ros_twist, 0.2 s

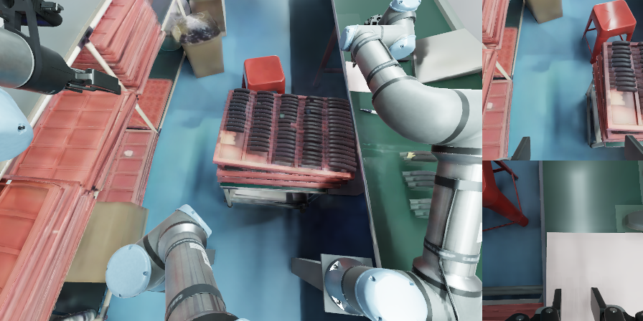R 907 -435 46, 23 0 -97, -2 -100 0, 31. L 374 366 423, 49 1 -87, -1 -100 -2, 88. Camera 76 8 758, 39 8 -92, 9 -100 -5

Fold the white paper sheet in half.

right_twist: {linear: {x: -0.025, y: 0.034, z: -0.062}, angular: {x: 0.00, y: 0.02, z: 0.00}}
right_gripper: {position: 0.031}
left_twist: {linear: {x: 0.000, y: 0.000, z: 0.000}, angular: {x: 0.00, y: 0.00, z: 0.00}}
left_gripper: {position: 0.088}
